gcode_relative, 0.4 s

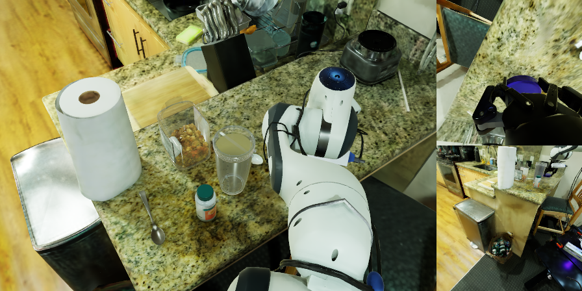R 776 -294 36, 27 -11 -96, 37 93 0, 84. Camera 155 9 824, 64 -4 -77, -7 -100 -1

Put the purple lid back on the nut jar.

G91 G1 X-0.2 Y63.7 Z53.8 A-0.2 B-0.3 C3.2 S70.2
